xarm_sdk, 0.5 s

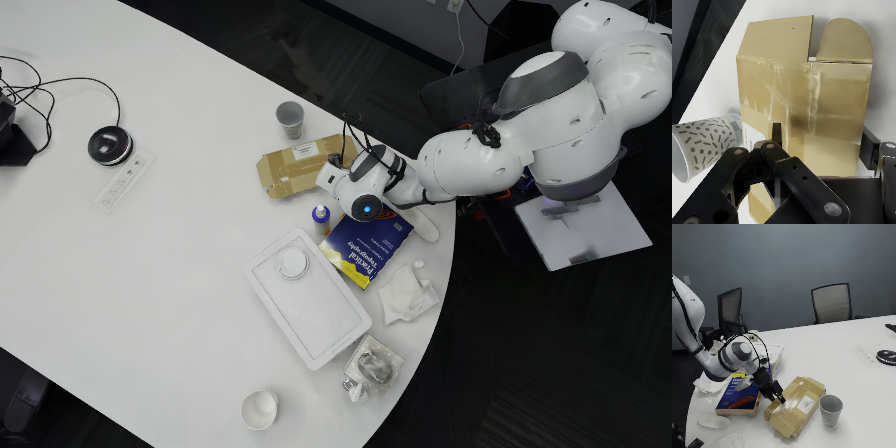R 515 -178 65, -6 -65 -76, 8 75 -65, 62. Camera 698 256 1096, -11 -26 -96, -92 39 0
arm.set_servo_cartesian([515.0, -178.0, 65.3, -139.4, 0.4, 174.5])
arm.set_gripper_position(601)

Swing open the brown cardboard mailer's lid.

arm.set_servo_cartesian([511.5, -201.2, 149.7, -140.8, -0.1, 174.4])
arm.set_gripper_position(607)
